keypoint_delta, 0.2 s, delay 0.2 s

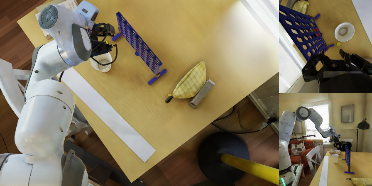R -139 1073 346, 34 93 14, -92 36 -16, 66. Camera 1266, 0 99 12, 100 0 0

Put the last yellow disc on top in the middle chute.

R465540535488508497515496440
